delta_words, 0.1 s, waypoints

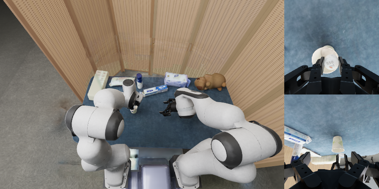R 133 986 508, -68 67 31, -42 0 -91, 85. L -99 1045 553, 2 100 1, -37 1 -93, 29. Camera 1174, -2 84 54, 100 2 0

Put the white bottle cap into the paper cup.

R down 1 tipright 1 L left 3 down 3 away 15 cw 2 tipleft 1 close 9
